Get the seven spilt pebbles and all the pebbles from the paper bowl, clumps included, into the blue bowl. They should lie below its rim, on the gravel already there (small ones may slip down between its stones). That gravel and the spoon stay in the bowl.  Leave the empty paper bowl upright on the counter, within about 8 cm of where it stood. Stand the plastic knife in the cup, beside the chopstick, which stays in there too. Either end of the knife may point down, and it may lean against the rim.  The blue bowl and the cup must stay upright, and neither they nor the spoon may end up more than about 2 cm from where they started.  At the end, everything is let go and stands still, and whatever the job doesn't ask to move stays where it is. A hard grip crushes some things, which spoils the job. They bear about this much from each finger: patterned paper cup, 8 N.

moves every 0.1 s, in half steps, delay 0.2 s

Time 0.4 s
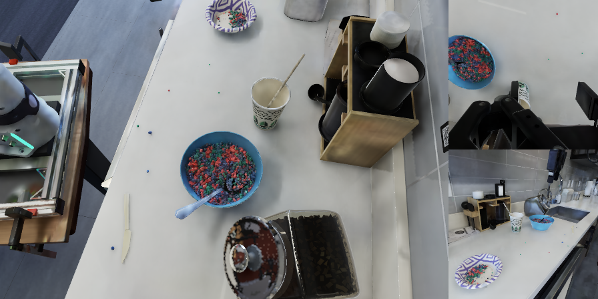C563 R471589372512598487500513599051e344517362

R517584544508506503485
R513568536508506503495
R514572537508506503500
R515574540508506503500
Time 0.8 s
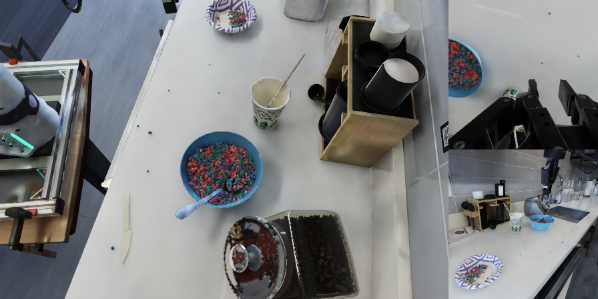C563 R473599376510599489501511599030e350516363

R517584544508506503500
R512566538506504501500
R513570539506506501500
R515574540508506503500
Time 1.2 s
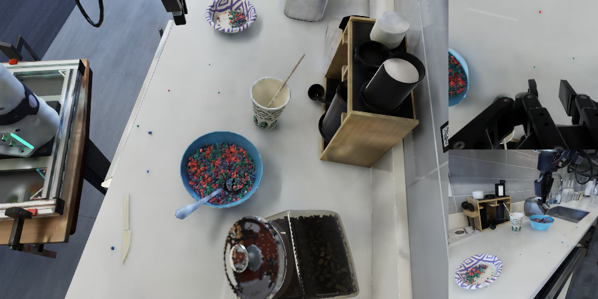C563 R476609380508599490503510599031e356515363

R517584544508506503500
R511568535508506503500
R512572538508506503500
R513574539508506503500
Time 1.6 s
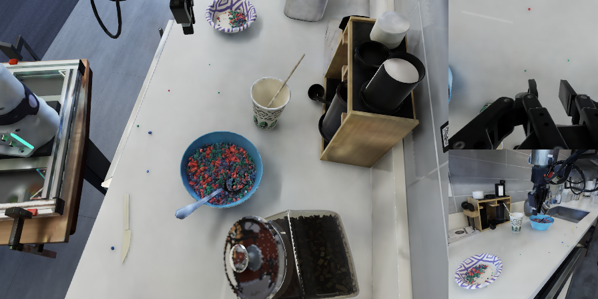C563 R478619385506599492504508600031e363515364

R516582546508506503500
R512566538506506501500
R512570538508506503500
R514574537508506503500
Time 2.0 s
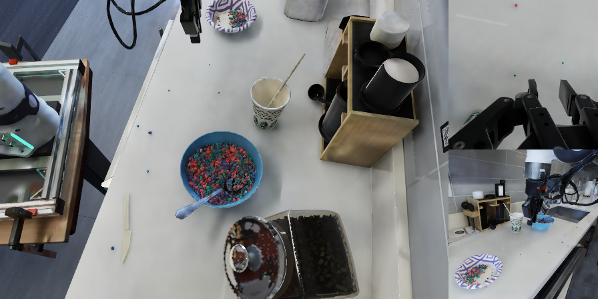C563 R481629389504600494505506600031e372515365

R516576538508506503500
R514564535506506501500
R511560531505506503500
R512550526505506503500
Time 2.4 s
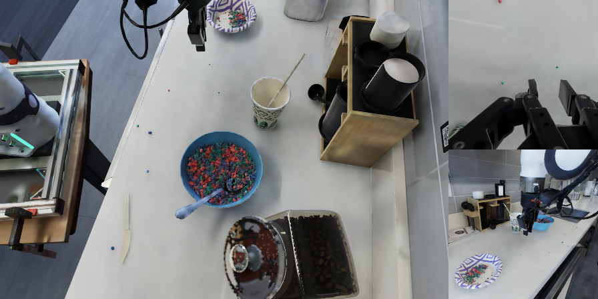C563 R482640393503600496507504600031e380517366

R512542522503506502500
R512538519504504500500
R511532516
R509526515504504500500
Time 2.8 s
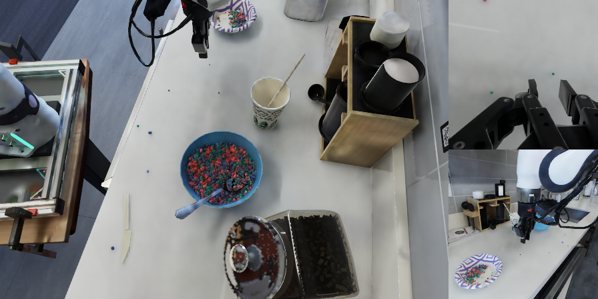C563 R483648396501600498508502600031e387519366

R508520514
R508518514
R508518514
R508518514
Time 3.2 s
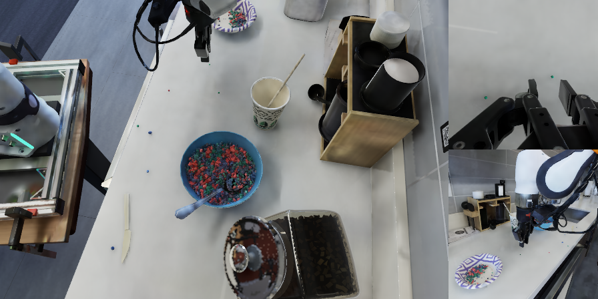C563 R484651396500600499509501600031e390520367

R506514513
R505508510
R504504509
R505500508
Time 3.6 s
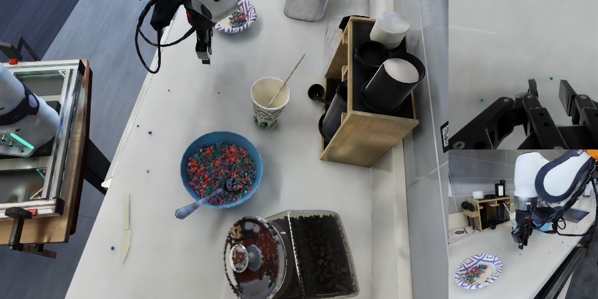C563 R484653397500600499509501600031e391520367

R505498508
R505498508
R503500507
R501500506
hold
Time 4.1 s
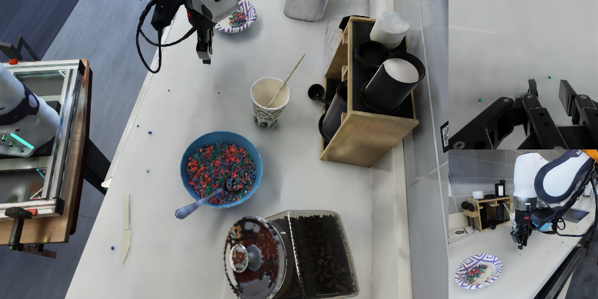C563 R484653398501600499510501600031e392520367

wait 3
R499512502
R500522504
R499530506
R498526503
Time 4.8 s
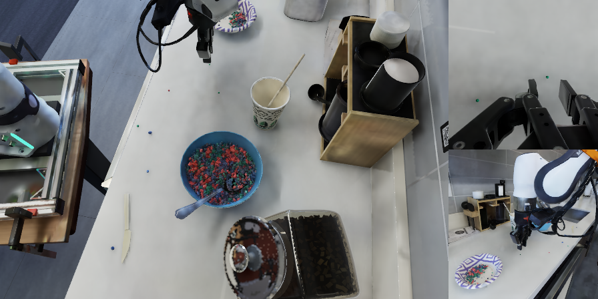C563 R485654399501600500510500599031e393521367

R496524502
R497520501
R498518499
R498518499
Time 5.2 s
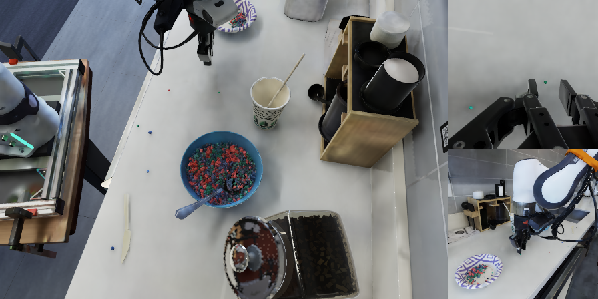C563 R484658400500600501511499599031e395522368

R498520499
R499516497
R498510496
R499506494
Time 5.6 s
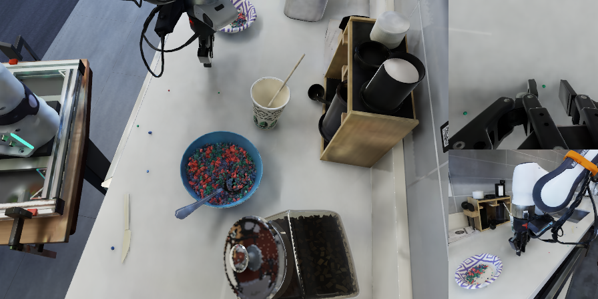C563 R484660401500600501511499599031e397523368

R500502493
R500500493
R500500493
R500500493
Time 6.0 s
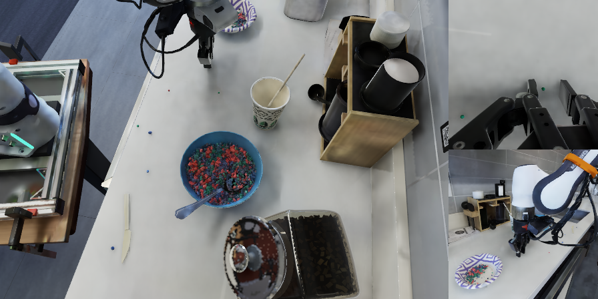C563 R484661401500600501511499599031e397523368

R499500494
R498500496
hold
hold
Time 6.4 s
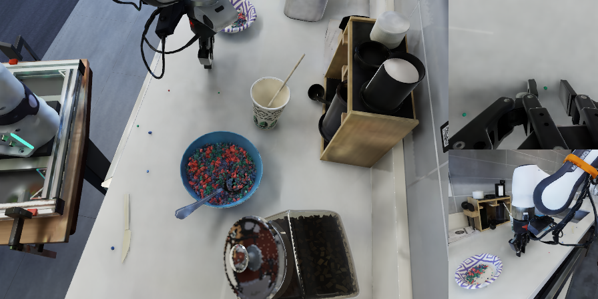C563 R485661400501600500510500599031e397523368

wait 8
R498500499
R500502500
hold
R500504500
R500504500
R500506500
R500506500
R500508500
R502508501
R502510501
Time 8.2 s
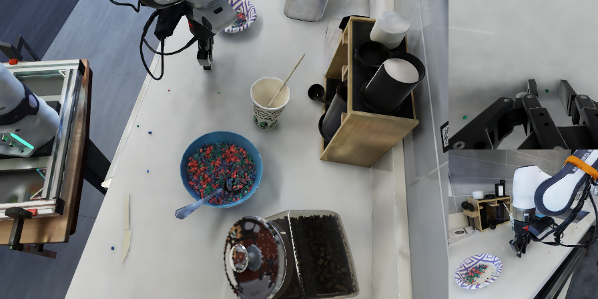C563 R484662400501600500510500599031e397523368

R503510502
R503510502
R503512502
R503512502
